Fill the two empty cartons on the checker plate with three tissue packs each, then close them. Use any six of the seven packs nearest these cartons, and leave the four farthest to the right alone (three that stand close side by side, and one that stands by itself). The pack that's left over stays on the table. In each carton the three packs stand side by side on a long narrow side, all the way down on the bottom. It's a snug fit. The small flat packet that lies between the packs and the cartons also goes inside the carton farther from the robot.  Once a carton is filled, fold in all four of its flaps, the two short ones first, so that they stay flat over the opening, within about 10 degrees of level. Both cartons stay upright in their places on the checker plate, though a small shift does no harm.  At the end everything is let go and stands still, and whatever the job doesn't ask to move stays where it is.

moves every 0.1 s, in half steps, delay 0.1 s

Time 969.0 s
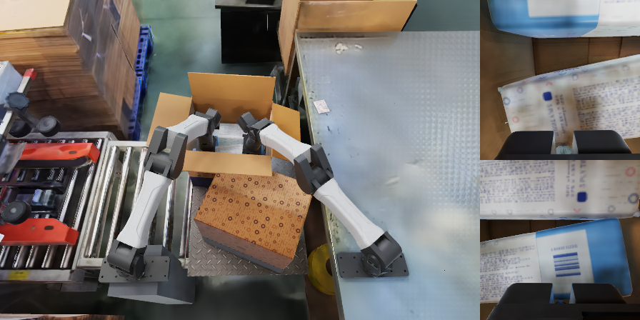C562 R508767389485597519598517492000 L467767386496600502600504493000

R507448522512500493500 L500530483494498499500
R507456520511500494500 L501526484
R507462522514500495500 L502524486
R508460527515500494500 L500522487
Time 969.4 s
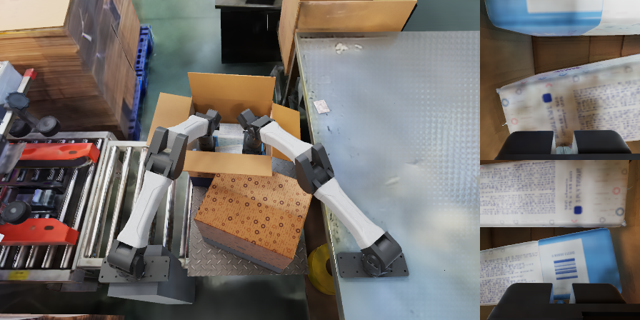C562 R509764392487597523599515492000 L467768386496600501600504494000

R507460532516500495500 L499520488
R501462532516498498500 L500518493
R500466530514498499500 L499518496
R499466526512498499500 L499516496
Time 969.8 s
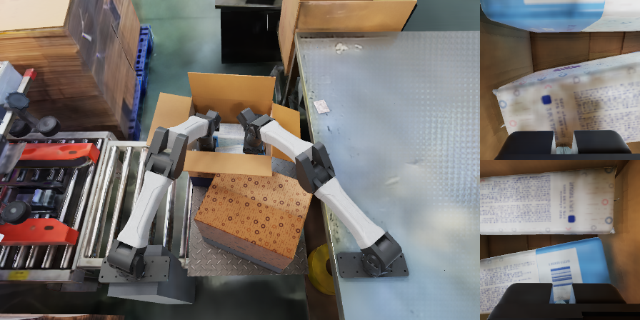C562 R510763394491596527599512491000 L467768384496600499600504494000

R497466522510496500500 L499516498
R497468520510496500500 L499516498
R499482506 L498516501
R503490498 L498514504
